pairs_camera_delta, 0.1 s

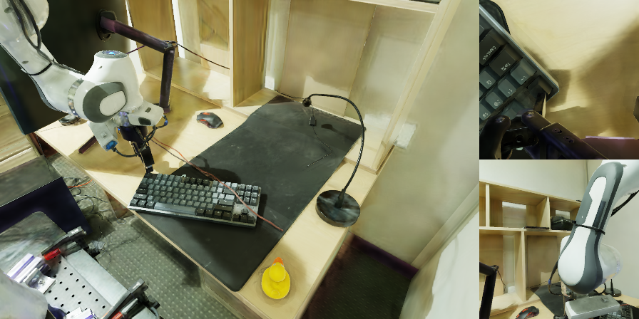R -299 13 877, -1 75 66, -57 -55 61, 88. Camera 630, 1 -75 -66

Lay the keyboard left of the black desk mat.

position x=+0 y=-25 z=-27 rotation rx=-0.3 ry=-0.3 rz=+0.1
